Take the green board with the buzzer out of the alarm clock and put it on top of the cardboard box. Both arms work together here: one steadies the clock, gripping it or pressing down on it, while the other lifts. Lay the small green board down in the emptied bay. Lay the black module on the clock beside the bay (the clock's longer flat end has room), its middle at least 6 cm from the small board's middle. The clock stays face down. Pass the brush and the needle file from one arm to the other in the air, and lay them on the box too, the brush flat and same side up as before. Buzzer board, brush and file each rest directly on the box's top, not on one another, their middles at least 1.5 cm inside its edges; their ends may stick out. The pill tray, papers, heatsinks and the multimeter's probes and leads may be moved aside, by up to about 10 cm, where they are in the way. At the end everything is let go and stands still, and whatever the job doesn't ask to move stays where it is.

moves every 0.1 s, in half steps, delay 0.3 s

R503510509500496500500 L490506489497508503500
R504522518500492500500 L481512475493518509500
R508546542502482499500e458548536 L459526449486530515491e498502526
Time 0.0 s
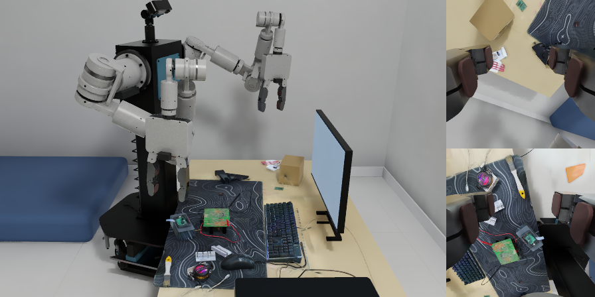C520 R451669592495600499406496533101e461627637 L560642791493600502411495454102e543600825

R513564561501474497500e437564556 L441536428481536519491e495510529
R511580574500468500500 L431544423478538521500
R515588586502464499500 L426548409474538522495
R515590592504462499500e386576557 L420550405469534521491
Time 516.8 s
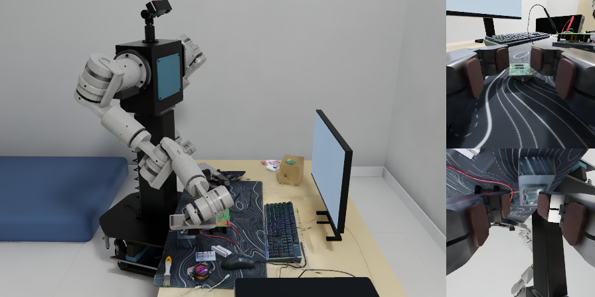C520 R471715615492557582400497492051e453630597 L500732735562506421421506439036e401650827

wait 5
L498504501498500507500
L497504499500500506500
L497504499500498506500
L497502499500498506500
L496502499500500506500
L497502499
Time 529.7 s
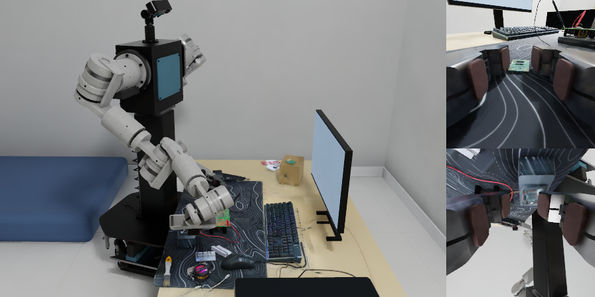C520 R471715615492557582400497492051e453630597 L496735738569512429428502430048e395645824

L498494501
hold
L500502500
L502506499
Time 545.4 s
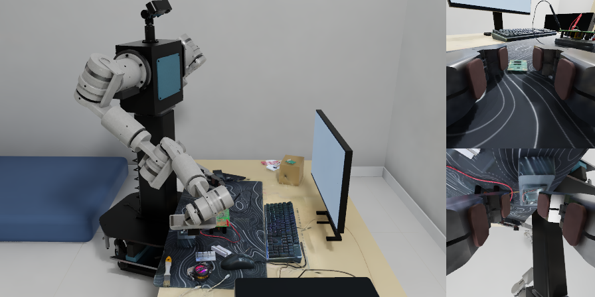C520 R471715615492557582400497492051e453630597 L494734740569510428428502431051e395646822

L502504499
Le505504490
Le503502490
hold
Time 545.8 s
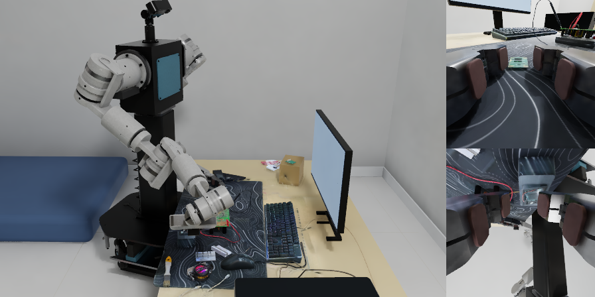C520 R471715615492557582400497492051e453630597 L494736740569510428428502431051e397647822

hold
hold
hold
L501500502499502498500
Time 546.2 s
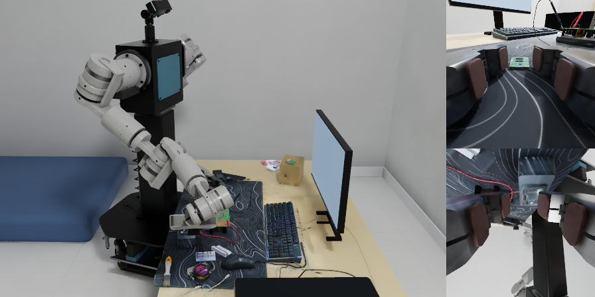C520 R471715615492557582400497492051e453630597 L494736740569510428428502431051e397647821

L501500502499504498493
L503502501500504500492
hold
hold
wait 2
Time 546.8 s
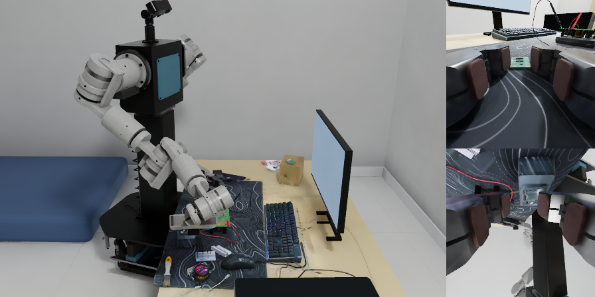C520 R471715615492557582400497492051e453630597 L494736740568509427427502432043e398648822

L500502500500502500491
L500502500500502500491
L500500500500500500505
Le497498492
hold
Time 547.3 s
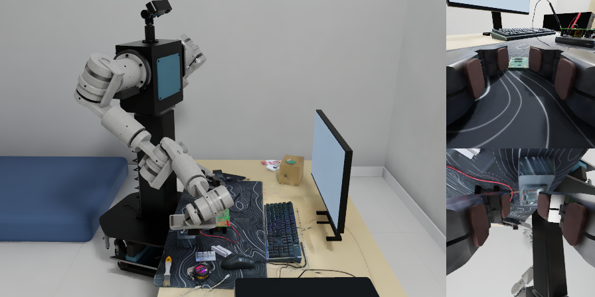C520 R471715615492557582400497492051e453630597 L494736741567509427426502433034e398648823

hold
L500500500500500500508
hold
hold
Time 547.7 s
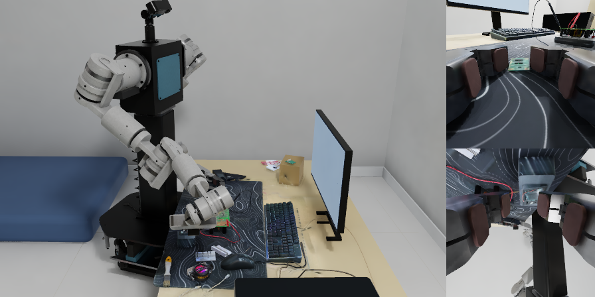C520 R471715615492557582400497492051e453630597 L494736740567509427426502433031e398648822

L500500500500500500505
hold
L500500500500500500506
hold
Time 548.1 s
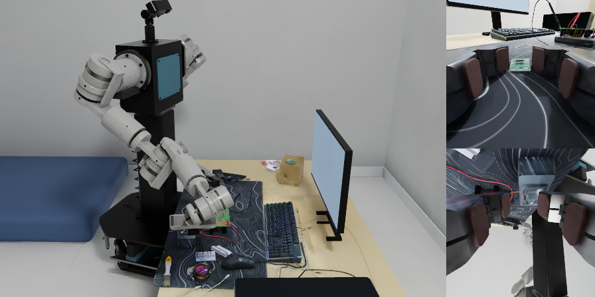C520 R471715615492557582400497492051e453630597 L494736740567509427426502433033e398648822

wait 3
L500496500
L500494500
L498492501
L500492500
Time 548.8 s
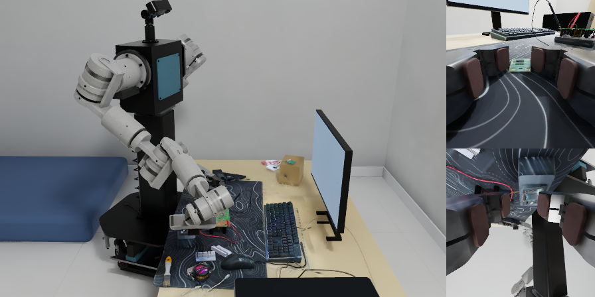C520 R471715615492557582400497492051e453630597 L494736740567509427426502433033e398648822

L499492498
L499492498
L497488499503502501500
L497486497
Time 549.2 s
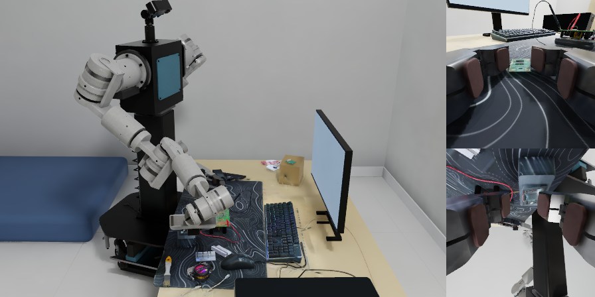C520 R471715615492557582400497492051e453630597 L494734741567509427426502433033e396646822

L496484495503504501500
L498484494
L496482495501502502500
L497486497501504502500e485486524
